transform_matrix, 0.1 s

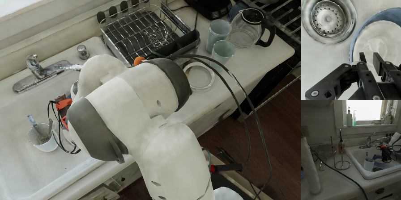R 582 -103 -100, 30 1 -95, 86 -43 26, 16. Camera 106 34 816, 28 -36 -89, -78 -63 0
matrix: 0.406 0.864 0.297 0.582 0.903 -0.429 0.013 -0.103 0.139 0.263 -0.955 -0.100; gripper: 0.016

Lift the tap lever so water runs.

matrix: 0.407 0.864 0.296 0.578 0.903 -0.430 0.013 -0.098 0.139 0.262 -0.955 -0.054
